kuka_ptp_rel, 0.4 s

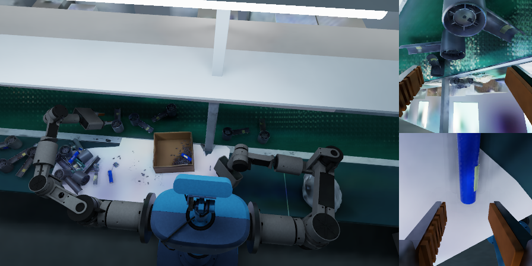R joints -3 76 -98 -82 -80 -47, 256 -90 63, -16 19 -97, -76 -65 -1, 31. L joints -4 20 -59 -127 66 -121, 539 562 143, 55 -47 -69, 66 75 2, 68. Camera -178 -2 1203, 54 4 -84, 9 -100 1

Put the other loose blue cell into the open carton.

R: PTP_REL {A1 -8.82, A2 1.23, A3 0.91, A4 -8.85, A5 0.78, A6 0.29}
R: GRIP(30.7)
L: GRIP(68.0)
